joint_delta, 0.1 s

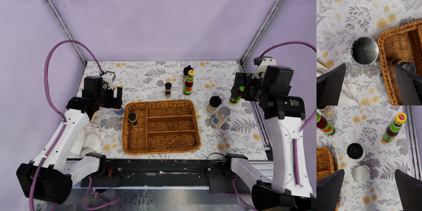R joints -7 58 73 -53 0 -1, 271 -336 304, 80 -8 -59, -10 -99 0, 85. L joints -10 63 54 -37 3 0, 294 250 193, 69 -15 -71, -20 -98 1, 81. Camera -121 12 855, 50 2 -86, 1 -100 -2

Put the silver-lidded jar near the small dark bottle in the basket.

L507509501504485495501
